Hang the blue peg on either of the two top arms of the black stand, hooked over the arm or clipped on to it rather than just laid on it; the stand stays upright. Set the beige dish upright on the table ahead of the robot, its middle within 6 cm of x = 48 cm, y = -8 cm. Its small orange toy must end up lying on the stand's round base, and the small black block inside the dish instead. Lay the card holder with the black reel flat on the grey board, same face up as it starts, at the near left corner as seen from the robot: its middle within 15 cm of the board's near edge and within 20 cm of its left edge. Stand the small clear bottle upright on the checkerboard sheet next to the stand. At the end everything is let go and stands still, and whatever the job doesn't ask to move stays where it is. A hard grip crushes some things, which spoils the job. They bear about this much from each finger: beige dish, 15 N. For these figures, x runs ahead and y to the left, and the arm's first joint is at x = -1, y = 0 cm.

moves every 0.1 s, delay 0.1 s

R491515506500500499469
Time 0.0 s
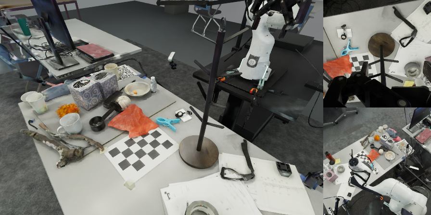C539 R581544399485599493552502415087e653470507

R481531511501500499469
R467552520501500498473
R456568526502499497483
R449576531502498496493
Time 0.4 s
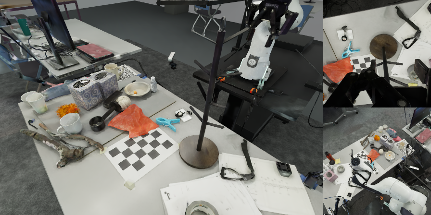C539 R576553402486599494551502414060e651469506

R447579532502498496500
R448579531502498497500
R449578530502498497500
R449578529503498497500
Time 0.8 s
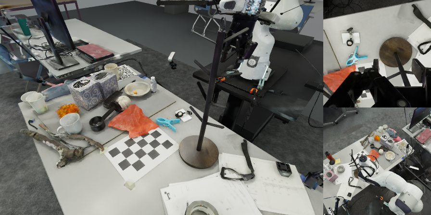C539 R561576412491599495551500414057e641469499

R449578529503498497500
R447579528503497497500
R447580528502497497500
R446580528502497497500
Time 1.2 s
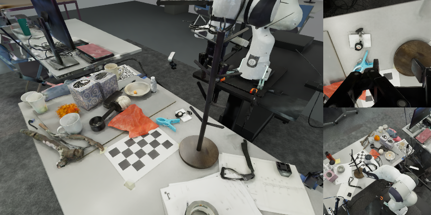C539 R548600421495600497552500414057e626471490

R444579526502498497500
R447573523502498497500
R449567519502498497500
R458553513502498498500
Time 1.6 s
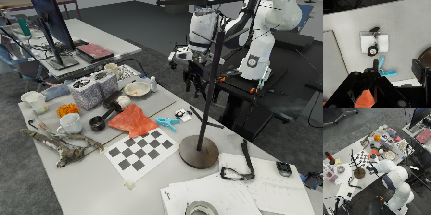C539 R535622431498600499552500415057e607478481

R465540509501498498500
R476523503
R483510500
R489502498
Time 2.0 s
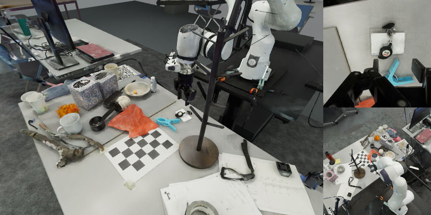C539 R527636434501600500553499415057e595486477

R492498498
R493497499
R494498500
R495499500
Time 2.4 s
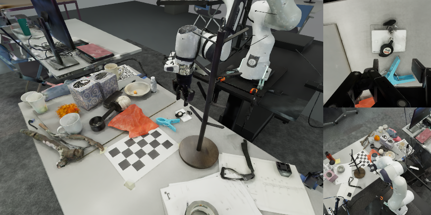C539 R526635434500600500553499415057e594487477

R497500501
R499501502
hold
hold
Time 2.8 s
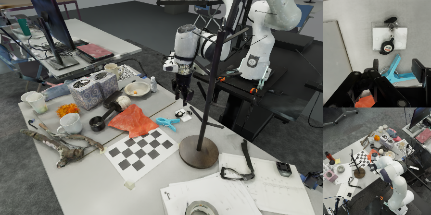C539 R525635434500600499554499416057e594487477

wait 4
R501511501
R501523502
R500534502501501500500
R498541502
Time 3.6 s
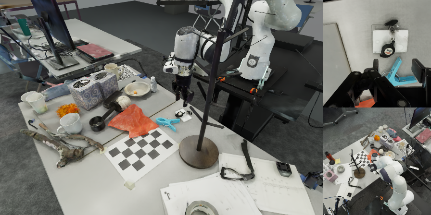C539 R526639435502600500554499416057e592489476

R496543500
R495542499
R494536498499501503500
R494529497499501503500
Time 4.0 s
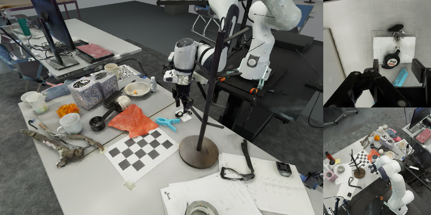C539 R527650435503600501554499416057e587494473

R494518497499501503500
R494509497499501503500
R494503497499501503500
R495500498499501503500
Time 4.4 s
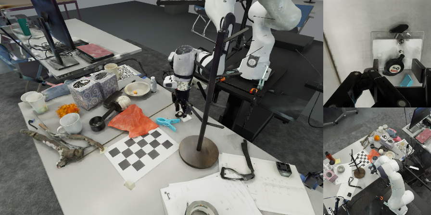C539 R526656435503600500553499415057e583499471

R496499498500501503500
R496500499
R498500499
hold
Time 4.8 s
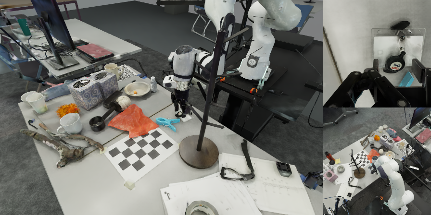C539 R525655435501600500553500415057e583499471

R501500499500501501460
R502500500500501500460
R502500501500500500460
R502500502500500500460
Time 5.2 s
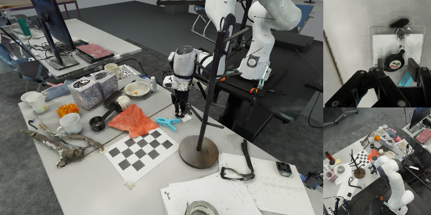C539 R525656434500600500553500415034e584499470

R501500502500500500466
R502500502500500500467
R502500502500500500467
R502500502500500500467
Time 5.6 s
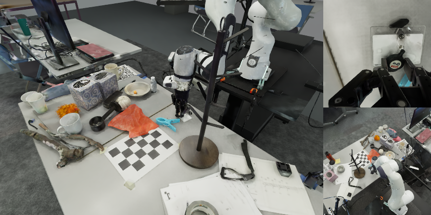C539 R525656434500600500553500415032e584499471

R502500502
R502500502
R502500502
R502500502
R500485503
R498471505
R489461515
R482454525
R468462545
R455472561501498497490
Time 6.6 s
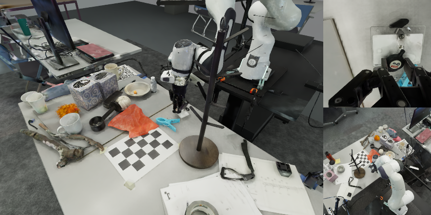C539 R518647439497600500551501414032e585495475

R447484569501498497490
R441491569500498497490
R450501553500498497490
R460511537499497497490
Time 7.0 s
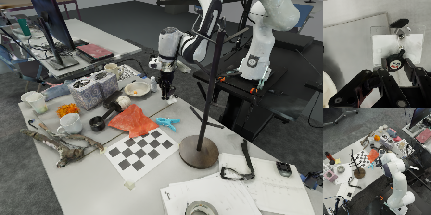C539 R504643458497600501550502414032e583494483

R474521519499497496490
R482527507499497496490
R489530500499497496490
R491529497499497497490
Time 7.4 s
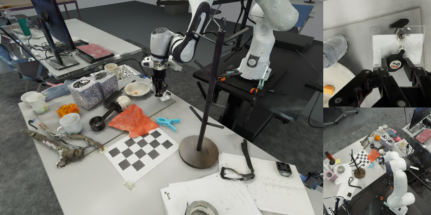C539 R497648467498600501551502414032e577499487

R493520496499498498490
R492511496
R492504496
R492500496
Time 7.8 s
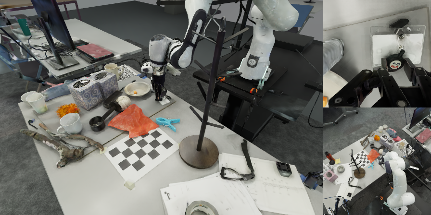C539 R497654467500600502551502414032e573504486

R493500496
R494500497
R495500497
R497500498
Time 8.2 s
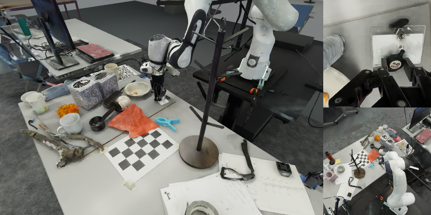C539 R495654467499600501552502415032e573504486

R499500498
R501500498
R503500498
R503500499
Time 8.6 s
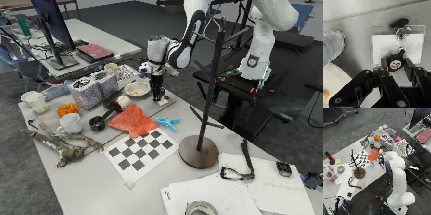C539 R494654467499600501553501415032e573505486

R503500499
R502500499
R502500500
hold
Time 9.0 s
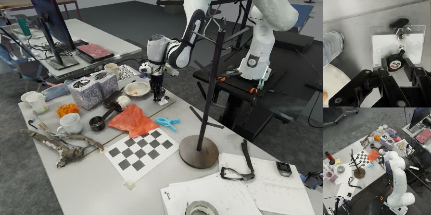C539 R495654467500600500552500415032e573505486

hold
hold
R501499500500500500522
R501499500500500500522
R501499500500500500522
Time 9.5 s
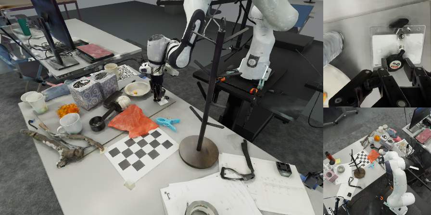C539 R495654466500600500552500415036e573505486

R500499500500500500515
R500483501500500500506
R500467501
R501452497500501499500
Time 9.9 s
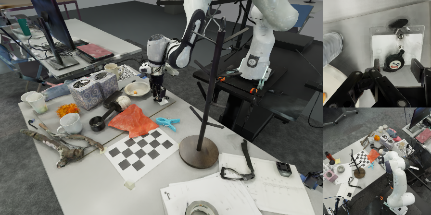C539 R495653466500600500552500415054e574503487

R503441494500503499500
R511451475500514495533
R519465459501524491533
R525482440502533486530
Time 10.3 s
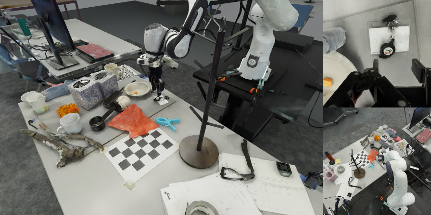C539 R496639462505600499544497410066e578498485

R525494428503539484521
R521501424504542483511
R517506425505543483500
R512510433505540485500
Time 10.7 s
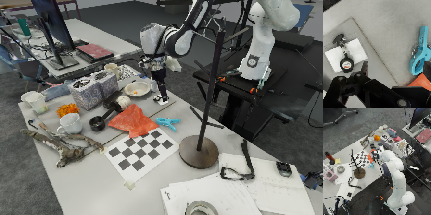C539 R505636442520598496511493401087e580499479

R509511441505537486500
R504510455504529489500
R501508467504523491500
R497506482504515495500
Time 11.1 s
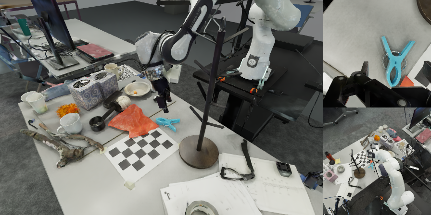C539 R510637422533594488475497403087e577505473

R495504491503510497500
R494503497503506499500
R495503499503504500500
R496503500503504500500
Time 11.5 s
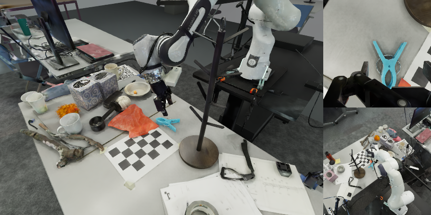C539 R510638420534593487470498405087e576507472

R496503501503503500500
R497503501502502500500
R497503501
R498502502
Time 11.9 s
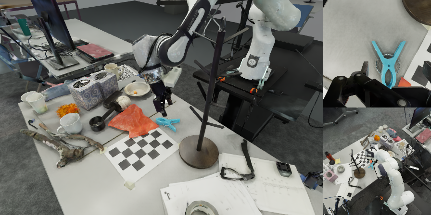C539 R509638420534593487467499406087e576508472

R499501502
R499500502
R499499502
R500499502
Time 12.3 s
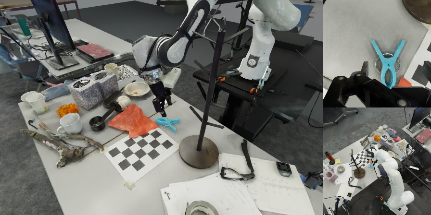C539 R509639420534593487467499406087e576509471

R500500502
R500500502
hold
hold
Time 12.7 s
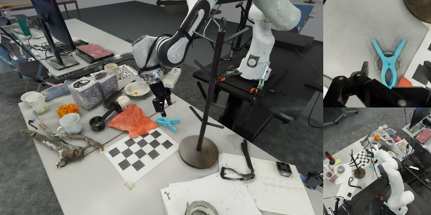C539 R509639420534593488467500406087e576509471

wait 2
R505511499
R510523497
R514534496500501500500
R515542494
R514543492
R513541491
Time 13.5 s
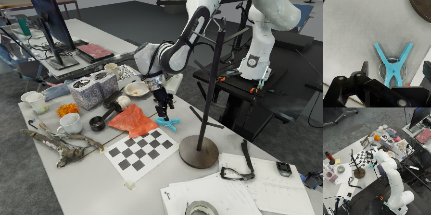C539 R513649420536593490468502405087e574513469

R511534491498502502500
R509527491498502502500
R505516492497502502500
R502508492497503502500
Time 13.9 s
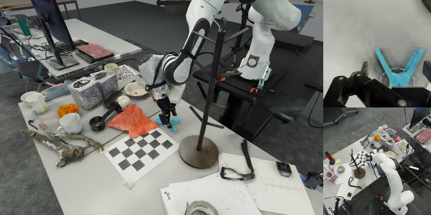C539 R516657419536593491469503405087e573517467

R500503493497503502500
R500501493497503502500
R500501493497502502500
R500501493497502501500
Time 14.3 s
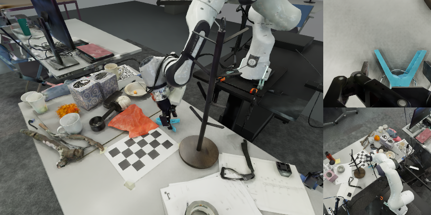C539 R516658419535593491468503405087e573518467

R502500495497502501476
R502500497498501500476
R503499500498501500479
R504498502499500500489
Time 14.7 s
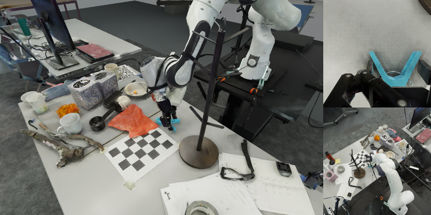C539 R516659417534593489466501406065e573517467

R509498503
R516498505
R521498506
R523497507
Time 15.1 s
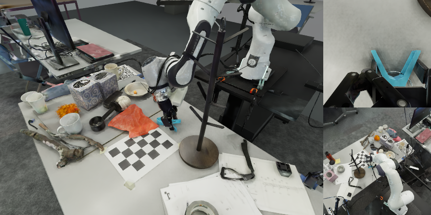C539 R518659417533593488465500406063e573517467

R518497506
R512496505
R507496504500498500460
R504495503500498500460
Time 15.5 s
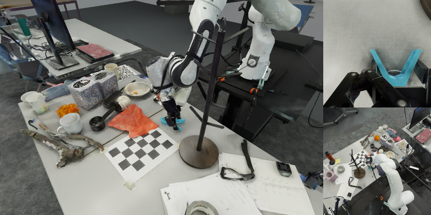C539 R522659418534593488465501406060e574514468

R503494503499498500460
R503495503500498500460
R502496502500499500460
R501497502500499500469
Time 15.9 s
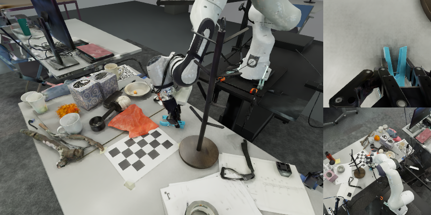C539 R523658418534593488466500406021e575513468

R501497502500499500479
R501497502500499500480
R500497501500499500480
R500497501
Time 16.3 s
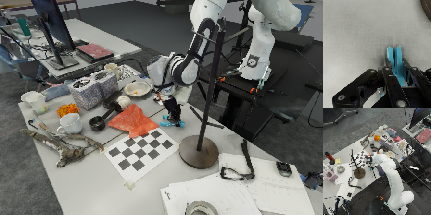C539 R523658418534593488466500406020e575513468

R499498501
R500498501
hold
hold
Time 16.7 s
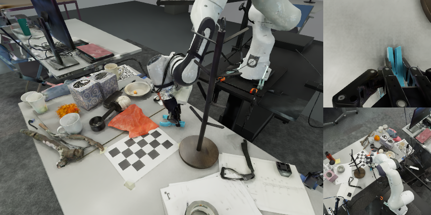C539 R523658418534593488466500406020e575512468

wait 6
R501485500
R503470501
R511452503500499502490
R520440507501498504490
R537431513501496508490
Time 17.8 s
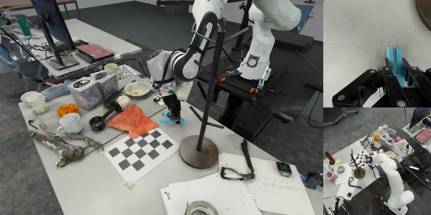C539 R523649418532594488467499406020e580505470

R551427518502495511490
R559427521503494515490
R563427524504493517490
R561427519504493519490
